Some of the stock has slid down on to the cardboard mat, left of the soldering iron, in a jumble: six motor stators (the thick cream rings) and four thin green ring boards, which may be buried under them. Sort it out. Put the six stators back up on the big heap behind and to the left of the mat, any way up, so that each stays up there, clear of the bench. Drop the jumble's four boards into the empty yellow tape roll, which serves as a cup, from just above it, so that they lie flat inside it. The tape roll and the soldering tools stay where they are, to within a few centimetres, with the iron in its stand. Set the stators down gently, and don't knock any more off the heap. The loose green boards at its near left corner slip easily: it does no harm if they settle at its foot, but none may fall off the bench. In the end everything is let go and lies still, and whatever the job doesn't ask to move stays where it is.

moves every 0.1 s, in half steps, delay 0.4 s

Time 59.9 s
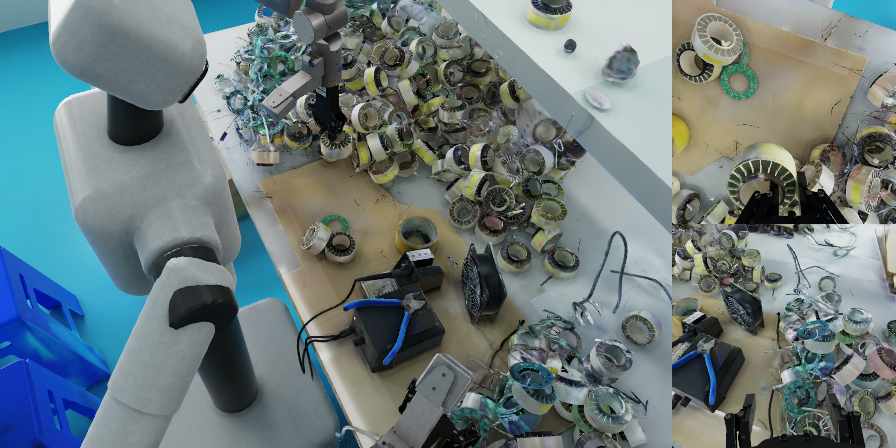C553 R539691315556558558572500430070e427684279 L495710468502600493430506571017e423626508

L511526606500490496490
L503546567499492498490
L499550539
L497546515e507504501
L496538509e504502500
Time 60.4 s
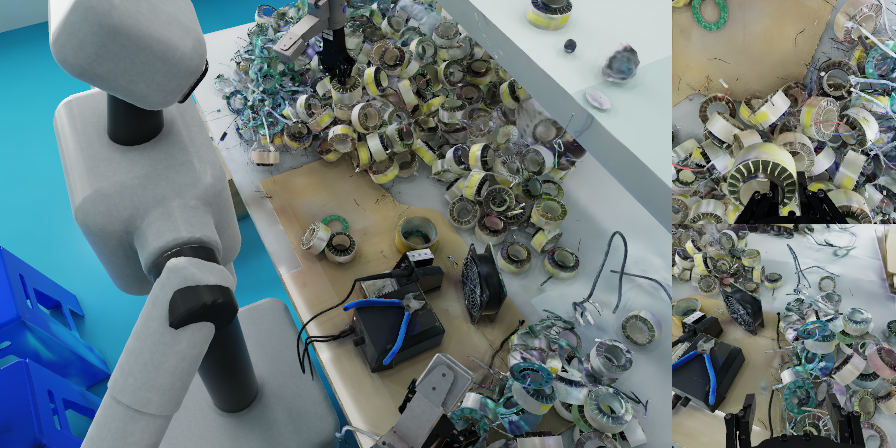C553 R539691315556558558572500430070e427684279 L501703499509599493426512566017e415627510

L497520504
L498508501
hold
hold
hold
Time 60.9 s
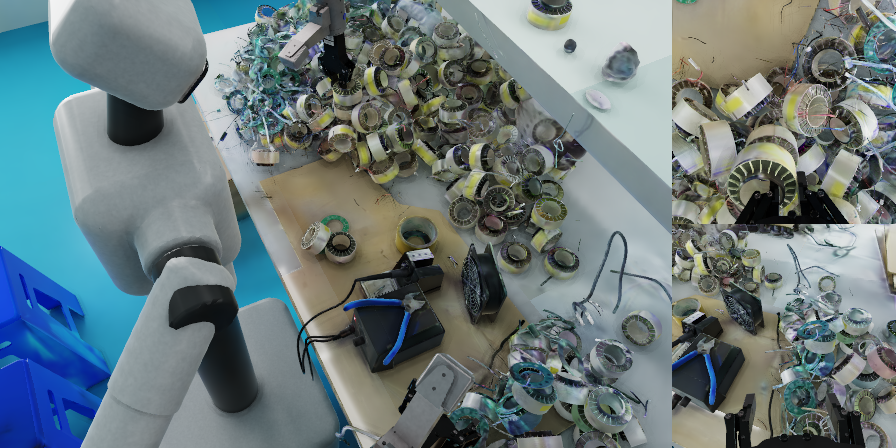C553 R539691315556558558572500430070e427684279 L501713506510599493424512564017e415629510

L500504500
L499506498
L499506498
L499506498
L499506498
L499508498
L499508498
